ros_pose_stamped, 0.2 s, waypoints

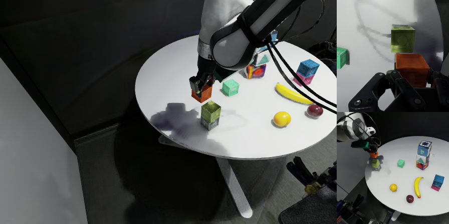R 627 211 170, 13 3 -99, -20 98 0, 48. Camera 152 533 657, 65 -24 -72, -42 -90 -9
pose: {position: {x: 0.6275, y: 0.2112, z: 0.1701}, orientation: {x: -0.101, y: 0.993, z: 0.007, w: 0.065}}
gripper: {position: 0.0485}

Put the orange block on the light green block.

pose: {position: {x: 0.5959, y: 0.1964, z: 0.1701}, orientation: {x: -0.101, y: 0.992, z: 0.008, w: 0.072}}
gripper: {position: 0.0086}
